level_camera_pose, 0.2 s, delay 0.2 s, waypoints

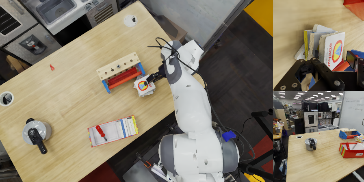R 72 962 231, -62 70 -35, -62 -71 -33, 59. Camera 1044, 0 98 19, 100 0 0
R518741308438570465438429467059

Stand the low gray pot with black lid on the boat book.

R525731312438571467437430467058
